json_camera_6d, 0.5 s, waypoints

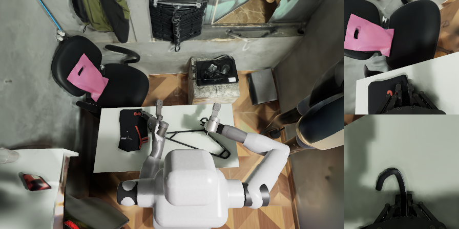R 221 71 1315, 4 7 100, 94 33 -6, 11. L -192 -18 1340, -52 -39 76, 74 24 63, 13. Camera 1277, -2 -34 -94
{"right": {"position": [0.221, 0.071, 1.315], "rotation": [0.332, -0.942, 0.053, 0.942, 0.329, -0.063], "gripper": 0.011}, "left": {"position": [-0.192, -0.018, 1.340], "rotation": [0.428, -0.889, -0.162, 0.741, 0.243, 0.626], "gripper": 0.013}}

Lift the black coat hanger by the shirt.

{"right": {"position": [0.219, 0.073, 1.317], "rotation": [0.333, -0.941, 0.060, 0.942, 0.329, -0.060], "gripper": 0.000}, "left": {"position": [-0.192, -0.015, 1.346], "rotation": [0.425, -0.890, -0.165, 0.746, 0.242, 0.620], "gripper": 0.000}}
